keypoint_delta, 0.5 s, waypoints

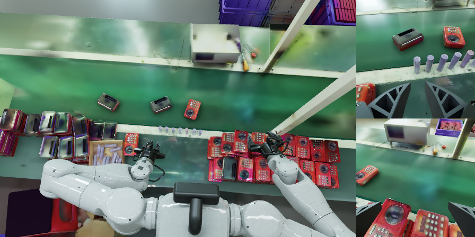R 386 1141 311, -16 58 80, 98 -1 20, 89. L -119 1232 302, 16 64 75, 98 0 -21, 30. Camera 1366, 0 94 33, 100 0 0

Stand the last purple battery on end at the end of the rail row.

done
